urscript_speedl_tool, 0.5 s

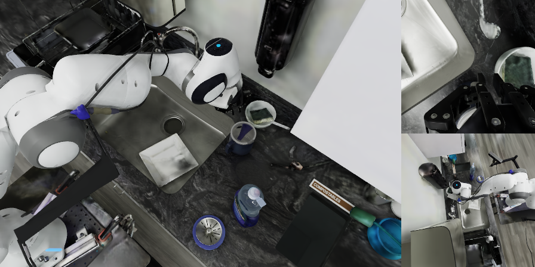R 111 852 543, 22 97 6, 92 -23 31, 21. Camera 955, -2 88 47, 100 2 0

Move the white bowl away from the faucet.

speedl(in_tool([-0.011, 0.031, 0.010, -0.01, 0.05, 0.17]), a=5)
rq_move(194)
